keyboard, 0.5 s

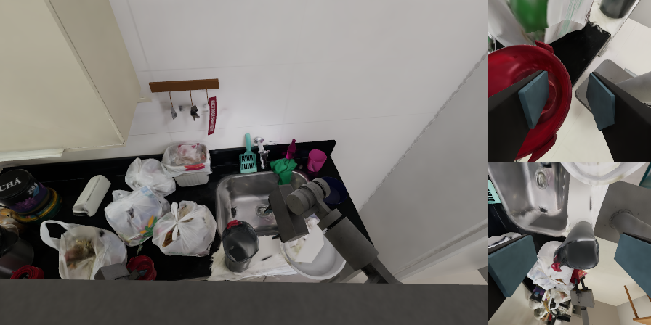R 108 734 344, -28 95 13, 25 20 -95, 82. L -349 935 220, 48 76 43, 67 0 -74, 41. Base. Camera 1253, 1 77 64, 100 -1 0

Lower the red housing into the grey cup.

L> d1 f2 x3
